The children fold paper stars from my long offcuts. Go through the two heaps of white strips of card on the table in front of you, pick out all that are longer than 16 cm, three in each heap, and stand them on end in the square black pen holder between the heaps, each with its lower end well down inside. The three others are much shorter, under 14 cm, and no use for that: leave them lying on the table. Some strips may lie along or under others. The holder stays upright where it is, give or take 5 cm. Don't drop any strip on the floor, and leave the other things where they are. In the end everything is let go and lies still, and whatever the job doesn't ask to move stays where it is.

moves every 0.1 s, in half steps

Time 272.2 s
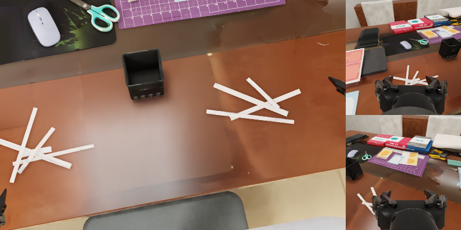C573 R586719347453560564580498560090e618680203 L404714281507561579600500491090e426675139

R479520489486506498491 L505520505486498500491
R459538478471510494491 L511538508474498500491
R454520485481502495494e552430518 L512520512484500500494e367428512
R457530477479502491490 L514534502478502501490e337392536
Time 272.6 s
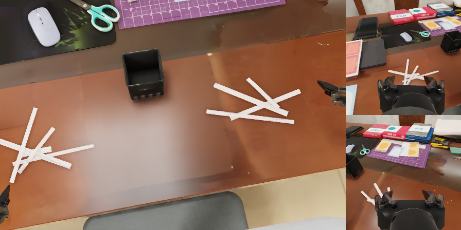C573 R581724345459569559584505554080e625671207 L405719283505571571600498494080e407667143

R454544473471510492491 L514544504470498499491
R456538469475500490494e563376566 L512534500478502501494
R458540469475500488490e544398582 L510536502477502503490e401440580
R456546471469510489491 L509544505471496502491e385434618
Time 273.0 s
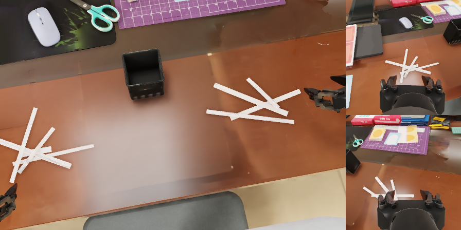C573 R575732341467581548589510544068e636649220 L408727285505582557600497496068e380651159

R455532475479502493494 L507530505482500501494
R455530477479502491490 L508532503480500501489
R454542473471512490491e503434624 L509542507471496502491e424444640
R456524483481504491494e499444601 L502526512481500503494e442442615
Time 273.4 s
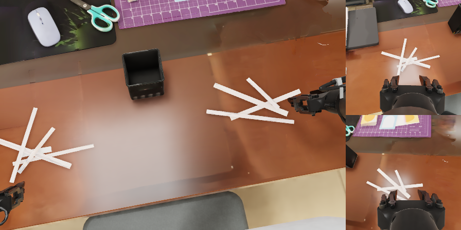C573 R567739336474590536593512536057e637638240 L410734287504590542600496498057e365641183

R459530480482504487490 L501530508479500503490
R452542472474512488491 L507542505471494502491
R459530480481502489494 L498526510483498506494
R470528487484504487490 L497526508483500504489
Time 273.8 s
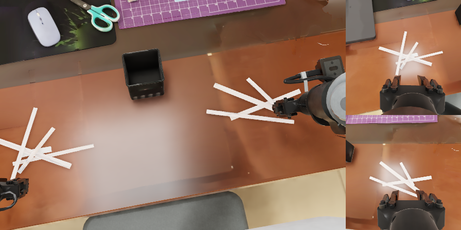C573 R559745332482595524596511527047e633628261 L412740289503596528600497501046e359628208

R470534481479512489491 L506534501478496501490
R468532483482506487494 L500530512481498503494
R481518493491502493500 L497518506490498502500e511470573
R483514495493502495491 L497514508491498503491e515472563
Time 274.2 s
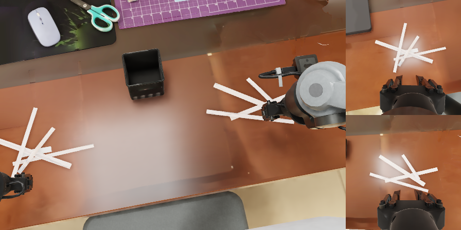C573 R554750328489598514598508520038e624623278 L413746290501599517600498503038e361621227

R485516494491506493491e462482553 L499516504490498502491
R484514496493504493494e459482555 L501516506490500500494
R488512496493502493500 L501512504492500501500
R492510499495502495500 L501510506494498501500e516484543
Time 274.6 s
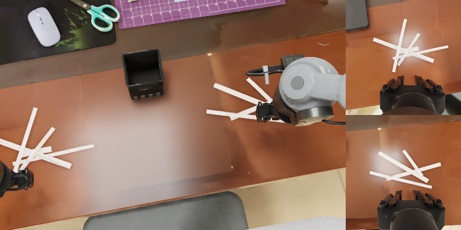C573 R551753327494599509599505516031e618621286 L414748291501599510600499504031e363619236

R492508501496502497500 L501508504494498501500e516482541
R492508497496504497500 L497506504
R492508499497504495500 L497506504496500501500
R492508499497502495500 L502508502e513488532
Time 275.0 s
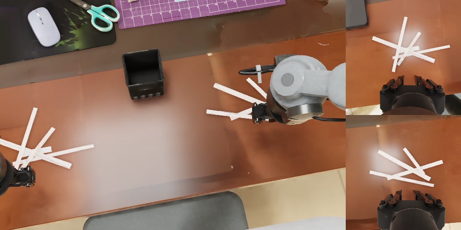C573 R550755326496600506599503514031e615620290 L414750292500600507600499505031e365616242

R494506501 L501506504496500499500e516486531
R498504502 L498504502
L496502501
hold
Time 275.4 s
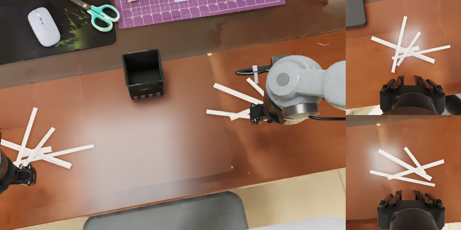C573 R549755326497600506599503514031e613620291 L414751292500600505600499505031e367615245

hold
hold
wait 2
R489494504498486500500 L498496514500502502500
R479488507496470497500 L496490526500504502500
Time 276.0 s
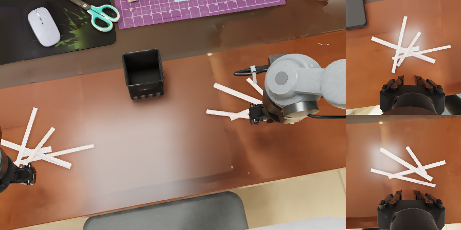C573 R548755326497600504598502520031e612620292 L414750293500600505600500504031e368614247

R471482516498464498500 L497488534500504500500
R469482518500462498500 L495488534500504500500e520476529
R471484516500464498500 L494488542500506500500e527470538
R472486514500464498500e457462528 L489486547498506502500
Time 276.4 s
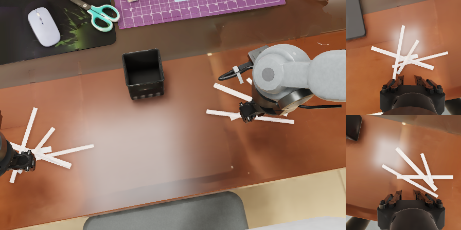C573 R542752328497600502589501545031e607617297 L413748300501600503600499500031e372610252

R469488516500464500500e449454531 L487486549498506502500
R475488516499462496500 L492486553500506502500
R477490517499462496500 L492488553500506502500e539472546
R474492514500462498500 L494492554498506500500e547468552
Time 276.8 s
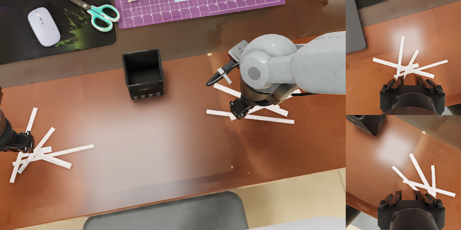C573 R536750331498600501573501568031e598611302 L413746310501600502600499495031e377607260

R472494514500464498500e440458523 L484492554500506502500
R470498510498464498500e427450527 L484492552500506502500
R477496517501462496495 L490498551498506502500e546484545
R478500515498462498495 L492502553498506502500e555484553
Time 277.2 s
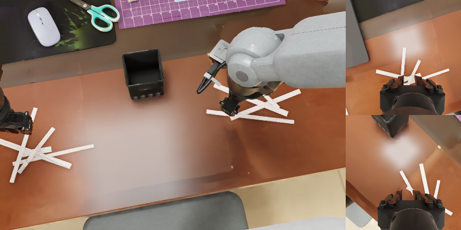C573 R530750333499600499552501585028e587605306 L411745320501600500600499490031e385604268

R478506511498464498500e435472518 L486504552500506502500
R476512511498466498500e420468520 L485506548500506502500
R493506509501476496500 L494504529e543490535
R495508509501480496500 L498512524500502500500e553490540
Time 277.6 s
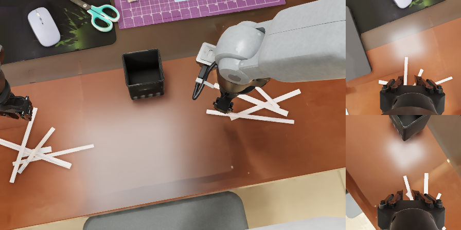C573 R525752334500600498534502594026e576601309 L410746328501600500599499487031e393604275

R495514503498478498500e442480509 L491520519498504502500
R493516503498478500500e430476510 L489524519
R505506505501486496500 L497516510e535500525
R505506507501490496500 L499512508500502500500e544492527
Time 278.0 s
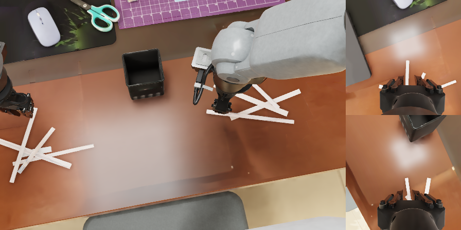C573 R523754334500600497522503598026e567599310 L410750330501600498599499485031e399605281

R502510502500488498500e457488502 L495510509
R502512500500490500500e453488503 L492510511500502502500
R508508501501490496500 L499512508
R505506505500490498500 L499510508e530502519
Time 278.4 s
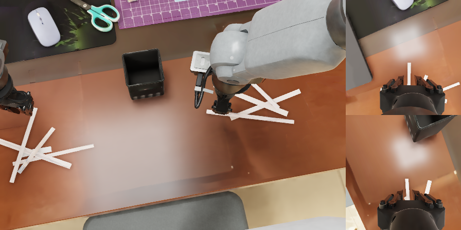C573 R523756335500600497514503599026e561598311 L409752332500600498599500484031e403606283

R502508502498492500500 L501510506e533500519
R504512499498492498500 L497510508500504502500
R504508499 L497508504
R503504496
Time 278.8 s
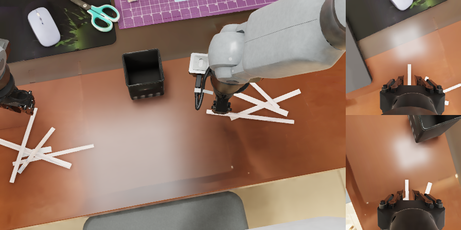C573 R523758335501600497510503599026e559598311 L409753333499600498598500483031e407606286

R504502499
R504500499
R504500499
R504500499
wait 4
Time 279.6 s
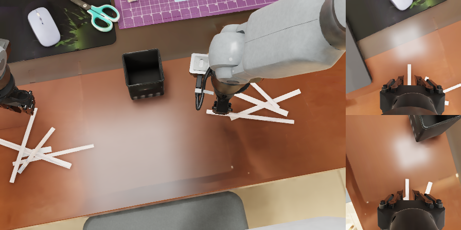C573 R523758335501600497510503599026e559599312 L409754333499600498598500483031e407607286

R502516500500500500492 L500516500500500500488
R502528500500502500492 L500530500500500500488
R502534500500502500494 L500534500500500500492
R500528500 L500526502
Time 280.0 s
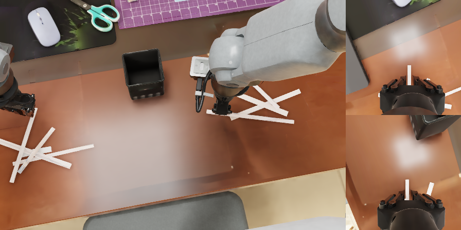C573 R523762335501600497511503599019e559602313 L409759333500600498598500483019e407610287

R500522500 L500520502
R500518500 L500516502
R500516500 L500512502
R500514502 L500510502
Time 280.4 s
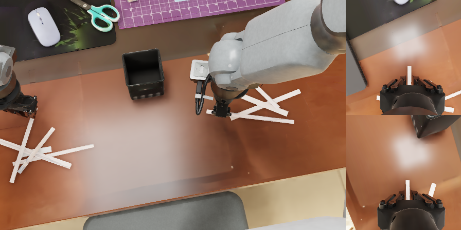C573 R523766334501600497511503599018e558605314 L409762333500600498598500483019e407613288

R500512502 L498510502
R500510502 L498510502
R500510502 L500506502e509504505
R500508502 L500504502e511502506
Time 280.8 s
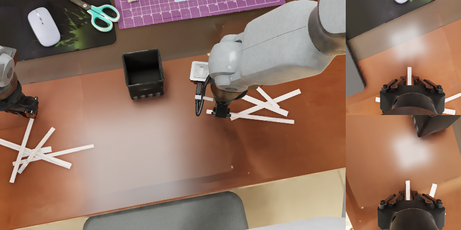C573 R524767334501600497511503599018e558606314 L409763333500600498598500482019e408615289

R500506502 L498504500
R500506502 L496504499
R500504502 L498504500
hold
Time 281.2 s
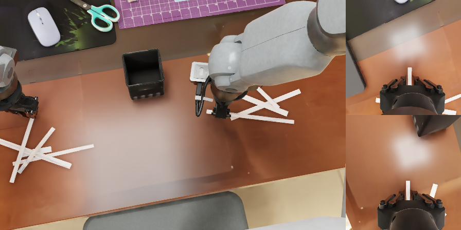C573 R524768334501600497511503599018e558607315 L409764334499600498598500483018e409615289

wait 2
R498504502
R498504502 L500504498
L500506498
R500504500 L500506498
R500504500 L500506498
R498504502 L500506498
R498504502 L500506498
R500504500 L500506498
R500504500 L500506498
R498504502 L500506498
R498504500 L500506498
R500504500 L500506498
R500504500 L500506498
R498504500 L500506498
R498504500 L500506498
R500504502 L500506498
R500504500 L500506498
L500504498
R498502502
R498502500500502500494 L500504498500500500495
R500504500500502500494 L500504498500500500495
R500504502500500500484 L502504498500500498483
R499502504502500500486 L503504496500500498486
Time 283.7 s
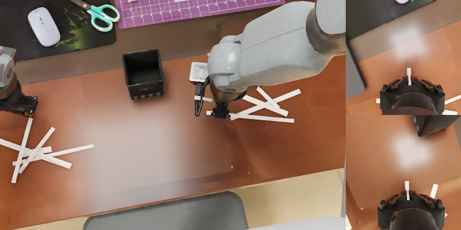C573 R523768334501600496511504599009e558606314 L408764334499600498598500482009e408614289

R490464511505502509492 L516470502507504493492
R483428516507506517492 L529438508512506488491
R475398520509510524492e581432462 L539412520517506482491
R464390525510512526492 L549406526521508481491
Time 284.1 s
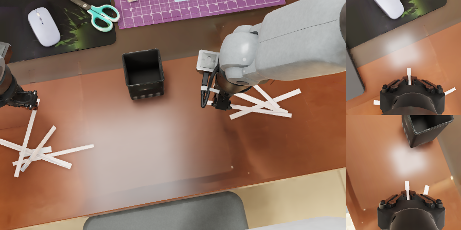C573 R520755338489599502515500599009e567598310 L415752337509599508597493478009e405605285

R460402524511510524492 L538432516514506486492
R463420519509508522492 L527460508507504491491
R466430513505506521492 L517474505507502495491
R479452507502504512492 L509482505505502497491
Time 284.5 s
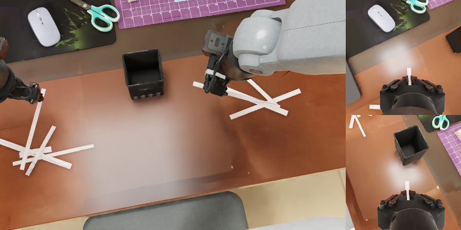C573 R513740343476597508520496598009e578591303 L420743338515598514596489474009e403598280

R476452511504506515492 L511482506505502497492
R466444511505506519492e551492473 L515476508507502495491
R461432516507508521492 L517472511507502495491
R472452508504506515492 L509482505
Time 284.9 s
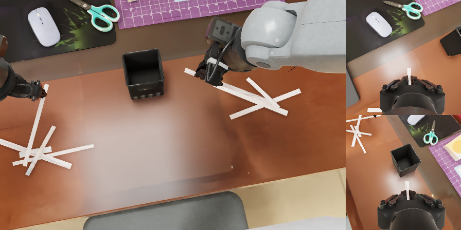C573 R507729346466593513525495597009e585589299 L422740340518597517595487473009e402596278

R472454508504504517492 L511480508505502495491
R464444513505506521492 L517476509507504493491
R459434516506508525492 L519472511507502495491
R472456508504504517492 L513482506
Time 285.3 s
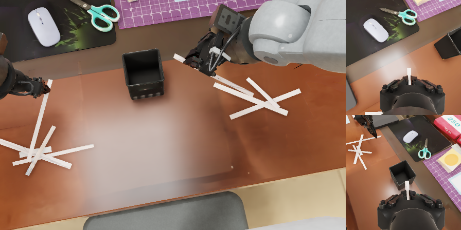C573 R501719349455587519529495595009e592588295 L425736341522595520594485471009e400594276

R475456506504504517492 L513480508507502495492e484494485
R464444511505506523492 L515476510509504493492e479492481
R461440514504508525492e548520479 L517472511507502493492
R461440514504508527492e547528481 L523470512509502493492
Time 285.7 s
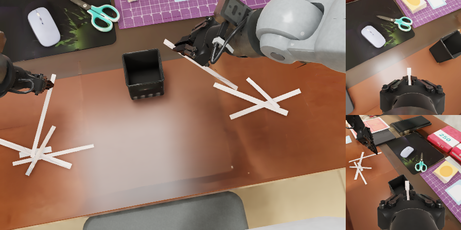C573 R494709353443579524534496594009e598590292 L429731343526593525593483468009e398592274

R457440514505508531492 L524468514511504494492
R468456509504506525492 L519474509507504495492
R468458509502506527492 L521472509507502493492
R457448514503506535492 L526466514511504492492
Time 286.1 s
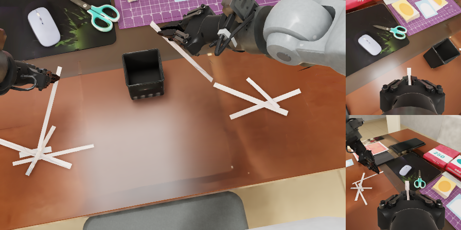C573 R487698357429564530539500592009e604595290 L433726345531590530592481465009e397590271

R473468506503504523492 L519476509509502495492
R477476507501504522492 L519476509507502495492e482498483
R464462513503506533492 L525468512509504491492e479498479
R463466515503506537492 L528462514514504490492
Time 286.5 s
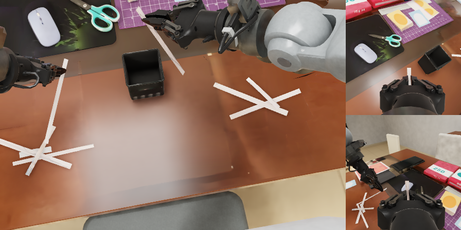C573 R480690359419547534541505591009e607602291 L437720347536586535590479461009e394590268

R467476517503506537492 L530462513514504490492
R470490514500504526492 L523472508509504493492
R475504506498502512492 L515480506507502497492
R475500504501500508492 L511486506505500497492
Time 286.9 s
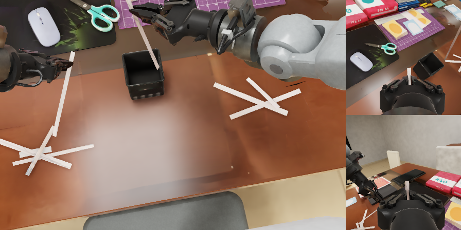C573 R474687362413533537543511590009e606608295 L442716348540583540588477458009e392589266

R479498503501500506492e494518511 L508488503505500497492
R485502504 L506490503
R488498502499500504492 L504492503
R487496504 L503492505502502498492
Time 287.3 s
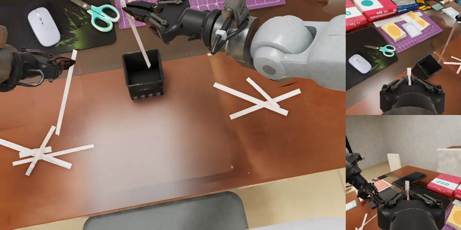C573 R472687363413531537543512590009e605611297 L443715348542581541587477457009e392589266

R488498502499500504492 L503492505
R485496504 L503490505504500499492
R490500502499500504492 L501492504
R494496499 L500496502
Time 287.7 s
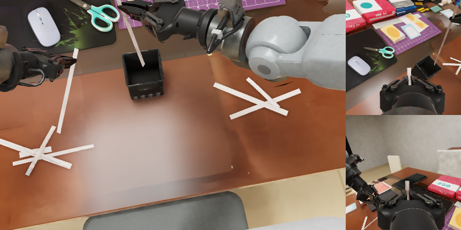C573 R470687364412529538543513590009e603611298 L444714349542580542587477457009e392589265

L500496502
L500496502
L500496502
L498496502
hold
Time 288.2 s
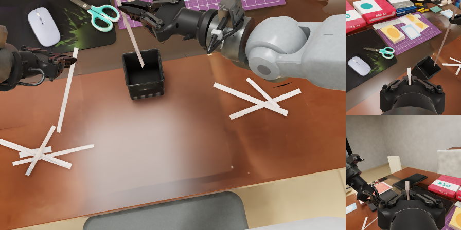C573 R470687364412529538542513590009e603612298 L443713349542580542587477457009e391589265

hold
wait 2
R498530498 L508494503502502498492
R498560498 L515488506507502497492
R502572498 L515488506507502495492
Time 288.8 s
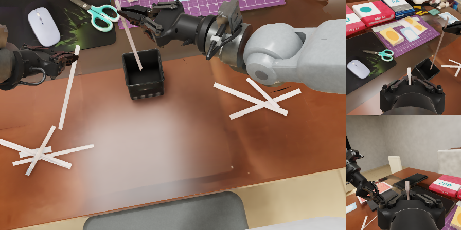C573 R469692363411527537542513590009e601615300 L445712350544578544586477455009e391589265

R504574499 L516488504505502495492
R502576500 L517486507507502495492
R502572498 L517488505507502497492
R503572496e492550511 L517486505507502495492
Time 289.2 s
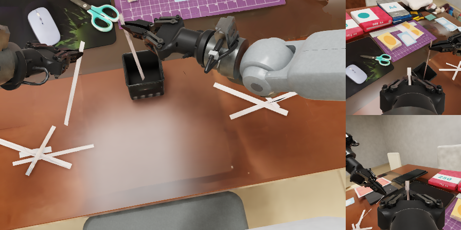C573 R469705363411528537542513590009e598621304 L448709351547575547585477453009e390589264

R500572498e495558509 L523480508509502493492
R504566503 L525478510511504494492
R504554503 L527478508511504492492
R498528500502500498518 L527476510511502492492
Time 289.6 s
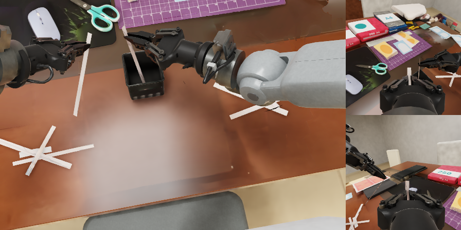C573 R470715363412528537542513590010e597629305 L452704353551568552583476449009e389590263

R498514500500500498518e509522495 L529480506511504492492
R526496492499500496515e540506474 L529480506511504494492e486516496
R559486485497500493505 L525484506509502493492
R546486489 L517490505507502495492
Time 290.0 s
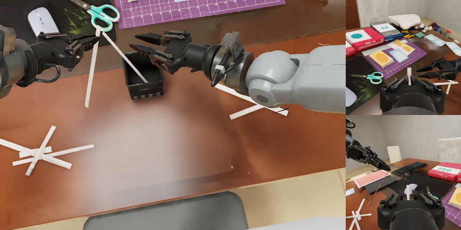C573 R475715360412532536542513590026e603629301 L457700354556561556581477446009e386592262

R550490491496502483500 L516490502507502495492
R562500479491500468500 L521484505509502493492
R542486492497500481500 L516492502507502495492
R543490496497500481500 L516492504507502495492
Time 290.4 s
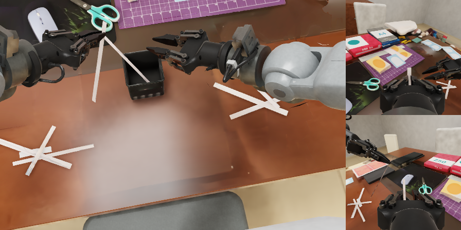C573 R485716357419548534543510589026e609621295 L461697355559556559579477443009e386593262

R561514485491498468500 L519488507509502493492
R541498494495498481500 L516492504507502497492
R541500498495498481500 L516494502507500497492
R560524489491498468500 L521488505511502494492
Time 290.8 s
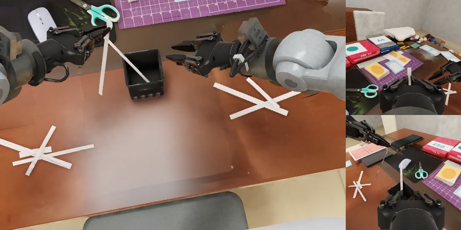C573 R495720354429565529544508590026e612615291 L464694356561550562578479441009e385595263

R539508498495500481500e508486487 L518494499505502495492
R535512499495498481500e501488494 L514496502505500497492
R552532492490496470500 L521488505511502494492
R536520501495498479500 L516494502507502495492
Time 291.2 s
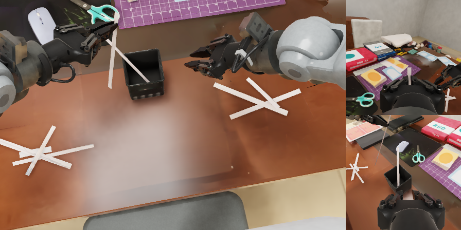C573 R504724352441577523543506590026e612611290 L467692357563544564576479439009e385597264

R536522505495498479500 L514498502505502497492
R553540500489496468500 L519492505509502495492
R536526505493498479500 L514496504507500497492e495518505
R531526509495498479500 L516498502507500495492e493520505
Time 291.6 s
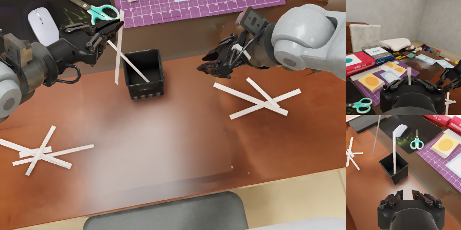C573 R512731352454587517543505590026e607608294 L470691358565538566575481437009e385599265

R546546501491496468500 L519492505511502494492
R530532505493496477500 L514498502507502497492
R528538502491496478500e436472535 L515498506507500497492
R544554501488496470500e412470545 L521496509509500495492e493532507
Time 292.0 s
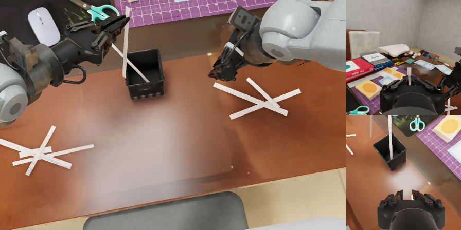C573 R519739351469595509542504591026e598604299 L473689358567532568574482435009e385602267

R533536507494496475500 L516502502505502497492e488532502
R523536508493496477500 L511500508505500497492
R528546502490496474500 L517498511507500497492
R524546502491496476500e404486536 L519500507507500497492
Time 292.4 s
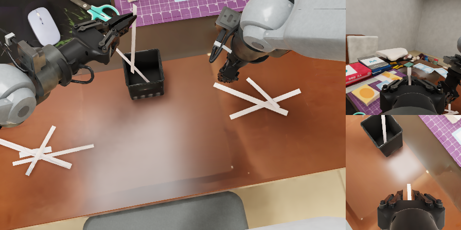C573 R524747351485599503540504591026e584602306 L476689359568527569573483434009e384607268

R516538502494496483500e404482530 L513502506e488532500
R517532507496494485500 L509502505502502498492e483534495
R511526508498496490500 L505500507
R512524504498498490500e439498513 L505502505502500498492
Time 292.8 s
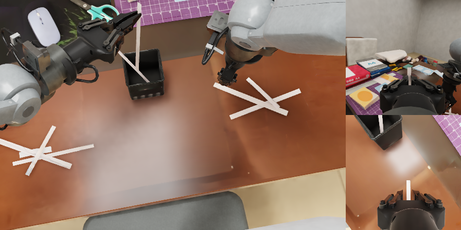C573 R527753351493600499539504592026e572601310 L478689360568525569573484433009e382611268

R508520503499498492500e434492510 L506502503
R509514507499498492500 L506502501e490522497
R507512507499498494500 L506500503502500498492e487526492
R507512505 L502500502
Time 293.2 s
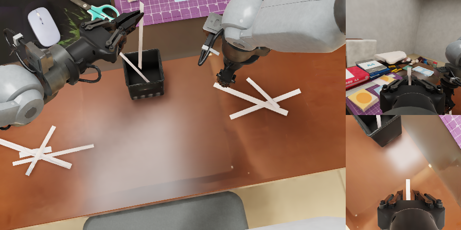C573 R527756351497600497538504592026e563601312 L479689360569523569573484433009e381614267

R508514503499498494500e461500504 L504502503
R507512505499500494500e457500506 L503500505
R503508507 Le494516497
R503504505 Le492514497
